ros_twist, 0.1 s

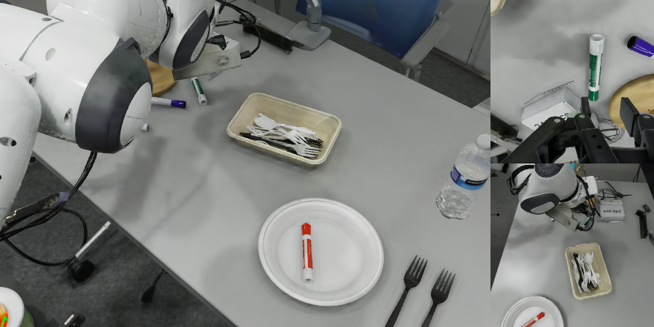R 755 361 101, 29 33 -90, -82 57 -6, 36. Camera 107 -338 841, 50 43 -75, 65 -76 0

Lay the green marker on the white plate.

twist: {linear: {x: 0.000, y: 0.000, z: 0.000}, angular: {x: 0.00, y: -0.03, z: -0.03}}
gripper: {position: 0.036}
